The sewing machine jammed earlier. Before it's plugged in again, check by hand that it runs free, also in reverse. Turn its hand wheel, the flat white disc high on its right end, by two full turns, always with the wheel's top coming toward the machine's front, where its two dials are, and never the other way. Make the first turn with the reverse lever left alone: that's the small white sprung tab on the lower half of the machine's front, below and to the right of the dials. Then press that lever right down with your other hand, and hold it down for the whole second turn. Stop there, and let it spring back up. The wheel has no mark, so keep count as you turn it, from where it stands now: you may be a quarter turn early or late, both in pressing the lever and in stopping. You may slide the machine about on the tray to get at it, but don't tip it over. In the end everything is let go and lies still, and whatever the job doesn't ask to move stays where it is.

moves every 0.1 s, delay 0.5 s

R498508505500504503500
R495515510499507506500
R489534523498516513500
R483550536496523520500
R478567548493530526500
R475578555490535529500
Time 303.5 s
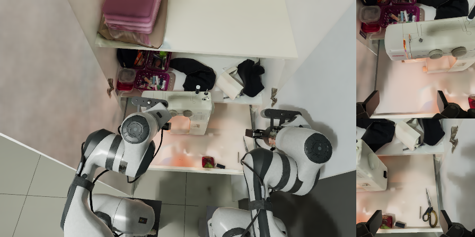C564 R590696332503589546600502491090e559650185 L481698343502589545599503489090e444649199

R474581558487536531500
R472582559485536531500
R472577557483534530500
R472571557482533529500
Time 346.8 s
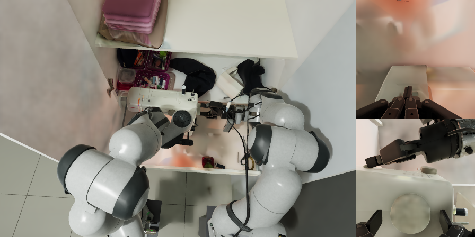C564 R533738380401500511500400501089e585645299 L514764363504596527401501512000e462625274

R500502499504499500461 L497522506
R500502499518499499462 L497522506
R500502499533499498478 L497522506
R499499499553499497488 L497522506
R499499499564499497488 L497522506
R499499499552499497488 L497522506
R499499499557499497490 L497522506
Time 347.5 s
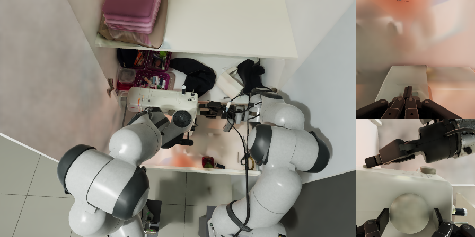C564 R533739380401501510499400497062e585645299 L514764363504596527401501512000e462625274

R499499499561499497490 L497522506
R499499499551499498490 L497522506
R499499499556499498490 L497522506
R499499499561499497490 L497522506
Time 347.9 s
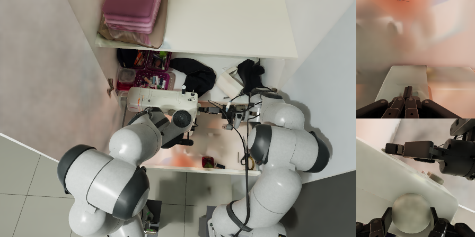C564 R533739380401501510494415447062e585645300 L514764363504596527401501512000e462625274

R499499499551499498490 L497522506
R499499499556499498490 L497522506
R499499499561498497490 L497522506
R499499499551498498490 L497522506
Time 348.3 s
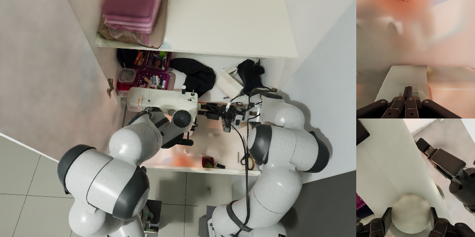C564 R533739380401502510490454412062e585645299 L514764363504596527401501512000e462625274

R499499499557498497490 L497522506
R499499499562498497490 L497522506
R499499499551498497490 L497522506
R499499499557498497490 L497522506
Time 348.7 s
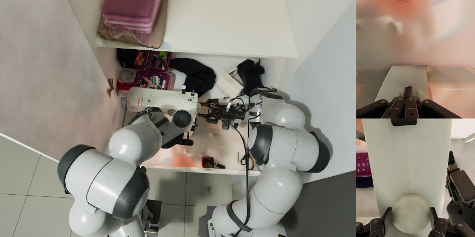C564 R533739380401501511489510401062e585645299 L514764363504596527401501512000e462625274

R499499498562498496490 L497522506
R499499498552498497490 L497522506
R499499498551498496490 L497522506
R499499498553498496490 L497522506
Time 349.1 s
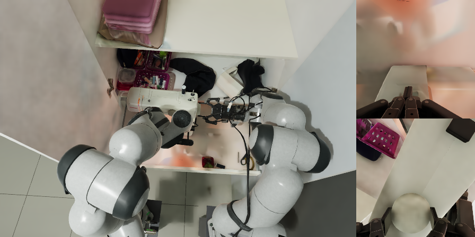C564 R533739380401501511492561421062e586646299 L514764363504596527401501512000e462625274

R499499498546498496490 L497522506
R499499498536498497490 L497522506
R499499498520498498528 L497522506
R499499498510498499528 L497522506
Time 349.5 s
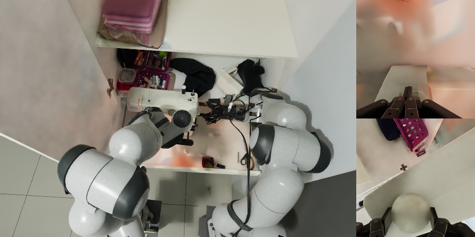C564 R533739380401500511496592462062e587646300 L514764363504596527401501512000e462625274

R499499498490498500528 L497522506
R500500498475499501517 L497522506
R501500498453499503505 L497522506
R501500498441499504500 L497522506
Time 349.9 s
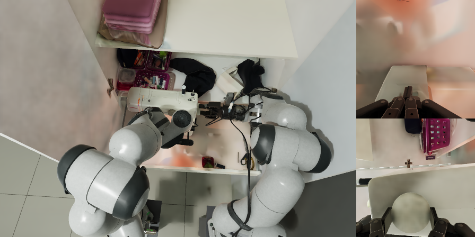C564 R533739380401500511500600499062e587646300 L514764363504596527401501512000e462625274

R501500498452499503500 L497522506
R501500499447499503500 L497522506
R501500499442500504500 L497522506
R501500499453500503500 L497522506
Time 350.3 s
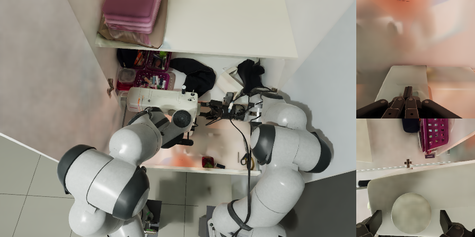C564 R532739380401500510498598478090e587646300 L514764363504596527401501512000e462625274

R501500499448500504500 L497522506
R501500499443500504500 L497522506
R500500499453500503500 L497522506
R500500500447501504500 L497522506
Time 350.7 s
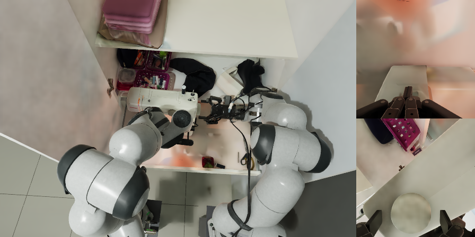C564 R533739380400501510493569428090e587646300 L514764363504596527401501512000e462625274

R499500500442501504500 L497522506
R499499501453501503500 L497522506
R499499501447501504500 L497522506
R499499501442501504500 L497522506
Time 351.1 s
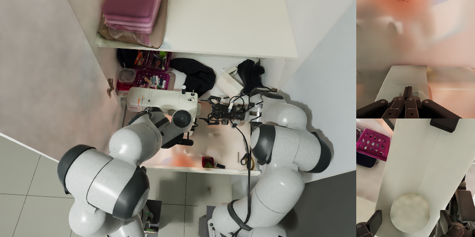C564 R533739380400501509491520402090e587646300 L514764363504596527401501512000e462625274

R500498502452502503500 L497522506
R500498502447502504500 L497522506
R499498502442502504500 L497522506
R499498503453502503500 L497522506
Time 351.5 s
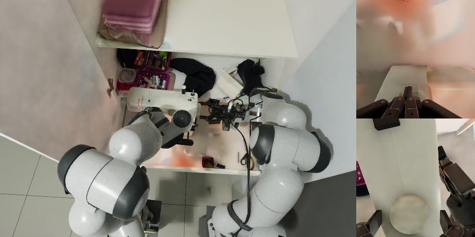C564 R533739379400501508492468406090e587646300 L514764363504596527401501512000e462625274

R499497503454502503500 L497522506
R499497503452502503500 L497522506
R499497503458502503500 L497522506
R499497503468502503500 L497522506
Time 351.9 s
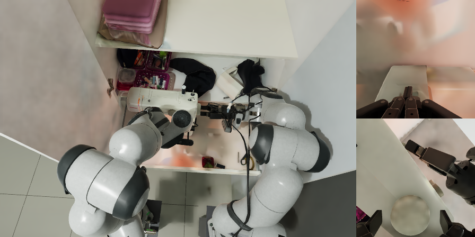C564 R533739379400501508495421440090e586646300 L514764363504596527401501512000e462625274

R499497502482502502500 L497522506
R499497502491502501500 L497522506
R500498502496502501500 L497522506
R500498502498502501500 L497522506
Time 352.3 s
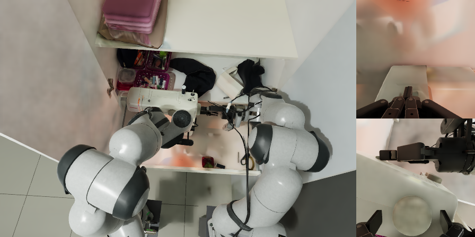C564 R533739379400501508498401485090e586646300 L514764363504596527401501512000e462625274

R499498502 L497522506
R499498502 L497522506
R499498502 L497522506
R499498502 L497522506
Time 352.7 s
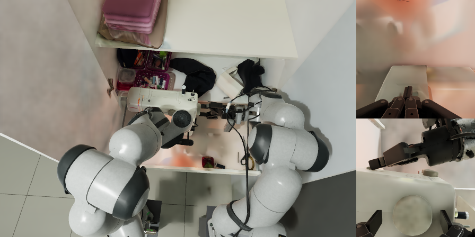C564 R533739379400501508499400500090e585646300 L514764363504596527401501512000e462625274

R499498502 L497522506
L497522506
L497522506
L497522506
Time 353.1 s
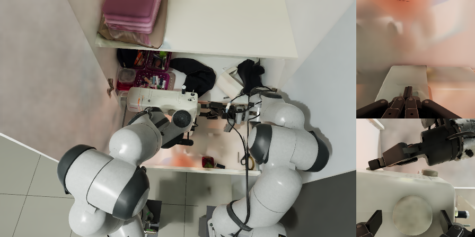C564 R533739380400500508500400501090e585646300 L514764363504596527401501512000e462625274

L497522506
L497522506
L497522506
L497522506
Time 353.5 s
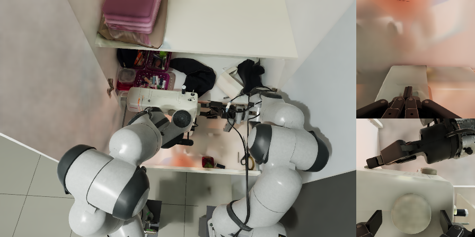C564 R533739380400500509500400501090e585646300 L514764363504596527401501512000e462625274

R500499500503500499460 L497522506
R500499499505500499460 L497522506
R500499499519500498462 L497522506
R500500499533500497478 L497522506
R499499499552500497488 L497522505
R499499499563500496488 L497522505
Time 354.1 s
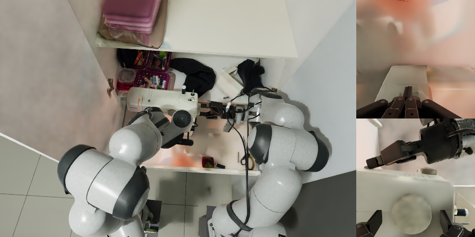C564 R533739380400500509501400501088e585646300 L514764363504596527401501512000e462625274

R499499499551500497488 L497522505
R499499499556500497490 L497522505
R499499499561500496490 L497522505
R499499499550500497490 L497522505
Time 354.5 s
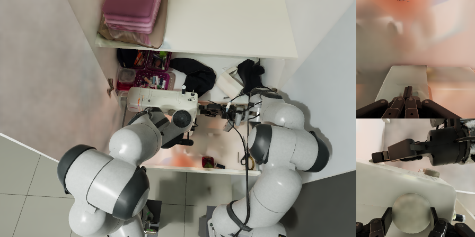C564 R533739380400500510497403475062e585646300 L514764363504596527401501512000e462625274

R499499498556500497490 L497522505
R499499498561499497490 L497522505
R499499498551499497490 L497522505
R499499498556499497490 L497522505
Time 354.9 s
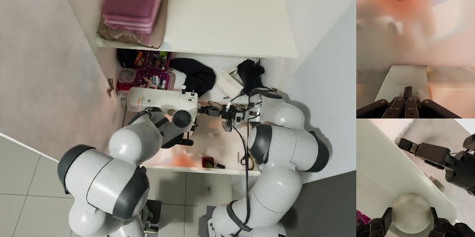C564 R533739380400501510492433426062e585646300 L514764363504596527401501512000e462625274

R499499498561499496490 L497522505
R499499498550499497490 L497522505
R499499498556499496490 L497522505
R499499498561498496490 L497522505
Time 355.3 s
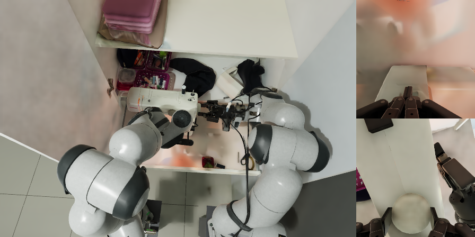C564 R533739380401501510490483402062e585646300 L514764363504596527401501512000e462625274

R499499498551498496490 L497522505
R499499498556498496490 L497522505
R499499498561498496490 L497522505
R499499498551498496490 L497522505
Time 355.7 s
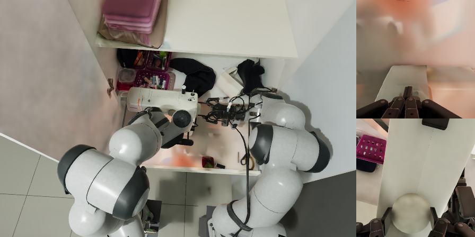C564 R533739380401501511490535407062e586646300 L514764363504596527401501512000e462625274

R499499498548498496490 L497522505
R499499498548498496490 L497522505
R499499498541497496490 L497522505
R499499498532497497490 L497522505
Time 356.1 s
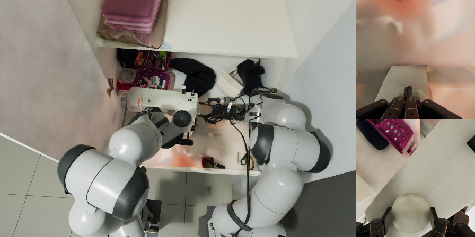C564 R533739380401500512493581442062e586646300 L514764363504596527401501512000e462625274

R499499498519497498490 L497522505
R499499498512497498490 L497522505
R499499498507497498490 L497522505
R499499498505497498490 L497522505
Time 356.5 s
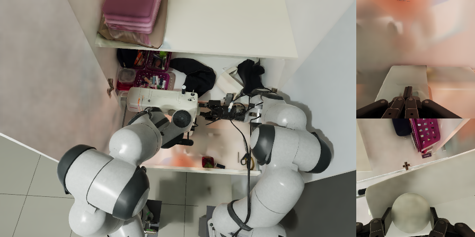C564 R533739380401500512498599484062e587646299 L514764363504596527401501512000e462625274

R499499498505497498490 L497522505
R499499498504497499490 L497522505
R499499498504497499490 L497522505
R499499498502497499490 L497522505
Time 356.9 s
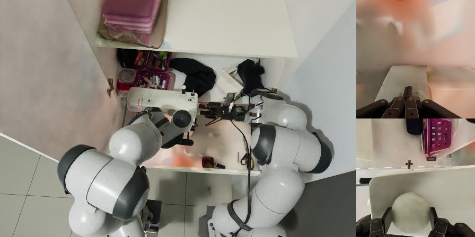C564 R533739380401499513499600497062e587646299 L514764363504596527401501512000e462625274

R499499498501497499490 L497522505
R499499498501497499490 L497522505
L497522505
L497522505
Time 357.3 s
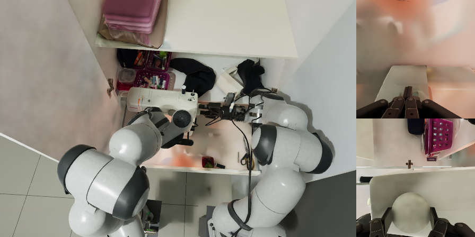C564 R533739380401500513500600500062e588646299 L514764363504596527401501512000e462625274

L497522505
L497522506
L497522505
R499499498499500501528 L497516505
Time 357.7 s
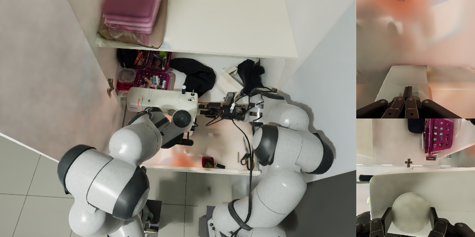C564 R533739380401501511502600502062e588646299 L514764363504596527401501512000e462625274

R499499498499500501528 L497510504
R500499498499500501528 L497504503
R502502501499501500517 L497497502
R507505501499501500505 L496491500
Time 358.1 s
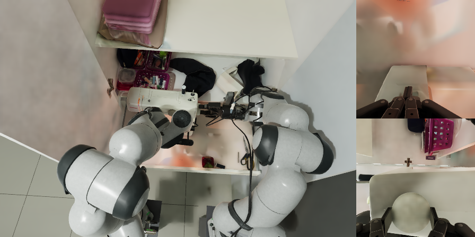C564 R533739380401502510502600502062e588646299 L514764363504596527401501512000e462625274

R509505501 L496484499
R510505497 L496478494
R510504493 L496473488
R508504486 L495472480501499501540
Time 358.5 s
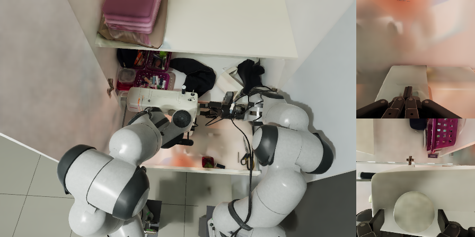C564 R532738379400500508500600502090e588646299 L514764363504596527401501512000e462625274

R507503480 L495474473501499501540
R505503476 L495478470501499500540
R504502474 L493481468501499500540
R503501478 L492486472501499500540
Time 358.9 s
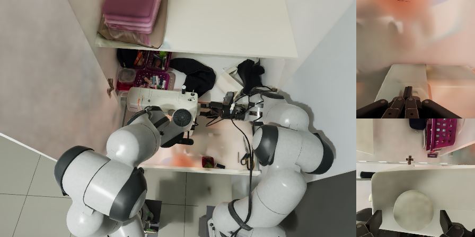C564 R533738379400501508501600502090e588646299 L514760363504596527401501512000e459624272

R503500483 L491489477501499501540
R503500488 L491492484502499501538
R504501492 L491494490502498501525
R504501495 L492496493502498501512
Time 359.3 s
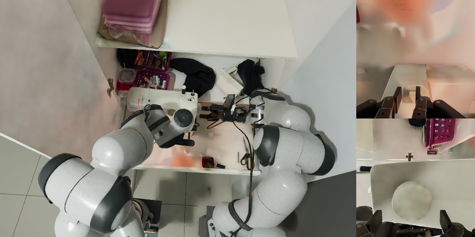C564 R533739374400500507500600501090e589645298 L514754358504596526401501512039e452624267

R504502496 L492497495502498502500
R504502496 L492497495502498502500
R504502496 L492497495502498502500
R504502497 L493496496
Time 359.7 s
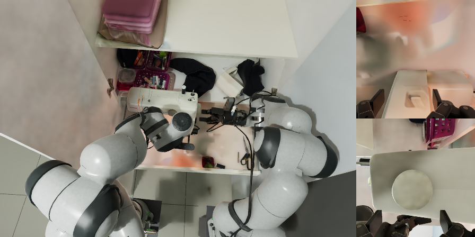C564 R533739371400500508500600501090e588643296 L514752353505597526401502513089e447623264

R503501498 L495496497
L497497498
L499498499
R499500502
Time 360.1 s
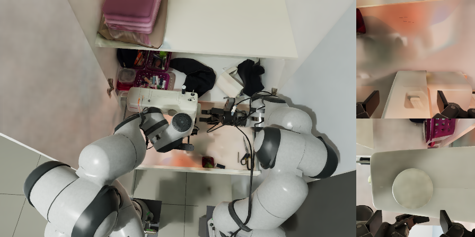C564 R533739370400500508500600501090e588643295 L513752353504596526401501512090e446623263

R499500503
R499501503 L501502501
R499501503 L501502501
R499501503 L501502501
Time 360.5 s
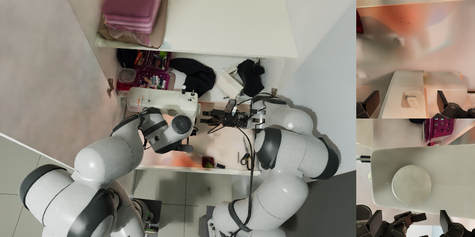C564 R534739369400500509500600501090e588642295 L512751352503596527401500511090e444624262

R499501503 L501502501
R499501503 L501502501
R499501503 L501502501
R499501503 L501502501
R499501503 L501502501
R499501503 L501502501
R499500503 L501502501
R499500502 L501501502
R499500502 L501501502
L501500502
L502499502
L502498502
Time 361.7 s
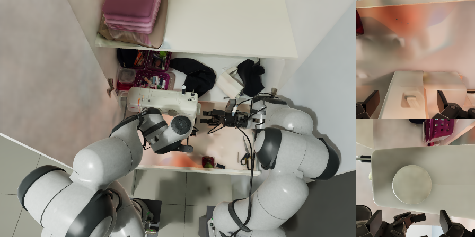C564 R534739369400500509501600502090e588642295 L512751352503596527401500511090e444624261

L502498502
L502499502
L501499502
hold
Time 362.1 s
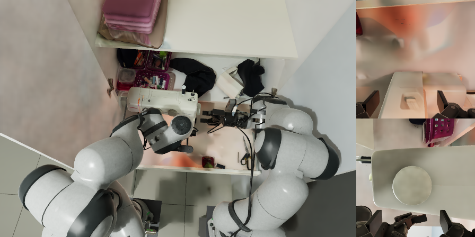C564 R534739369400500509501600502090e588642295 L511752352503596527401500511090e444624262

hold
hold
hold
hold
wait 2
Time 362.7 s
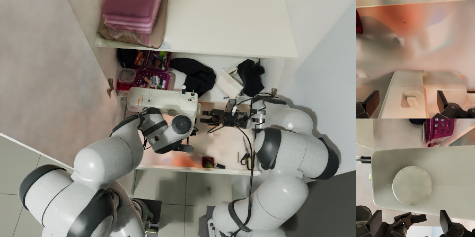C564 R534739369400500509501600502090e588642295 L512751352503596527401500511090e444624262

hold
hold
hold
hold
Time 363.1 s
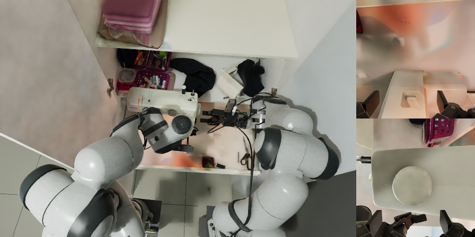C564 R534739370400500509501600502090e588642295 L512751352503596527401500511090e444624262

hold
hold
hold
hold
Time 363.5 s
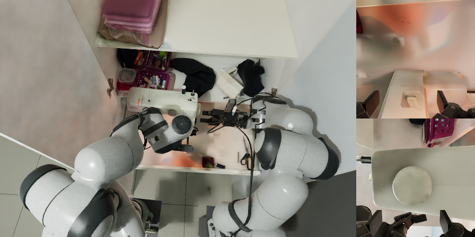C564 R534739370400500509501600502090e588642295 L512751352503596527401500511090e444624262

done
